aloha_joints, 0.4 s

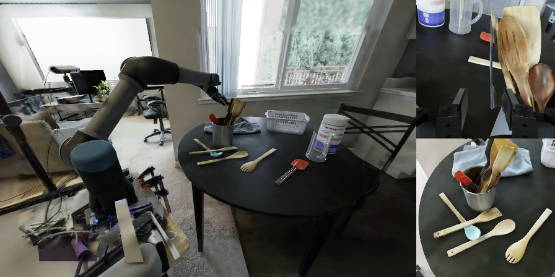R joints -166 -40 51 -81 -150 102, 757 105 240, 4 -88 -47, -98 -13 16, 34. Camera 3 -568 496, 59 67 -46, 74 -67 -3
[-2.899, -0.705, 0.890, -1.406, -2.619, 1.787, 0.40]

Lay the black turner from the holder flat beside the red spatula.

[-2.923, -0.724, 1.035, -1.540, -2.716, 1.775, 0.40]
